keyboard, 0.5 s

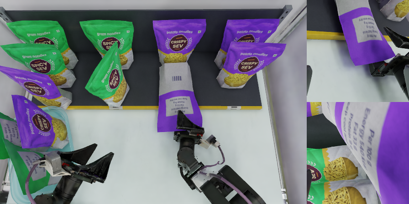R 98 819 206, 14 15 98, -2 99 -15, 86. L -176 655 60, 45 2 89, 74 -57 -36, 86. Camera 902, -1 95 32, 100 1 0

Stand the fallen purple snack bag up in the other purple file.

R> d1 r1 w1
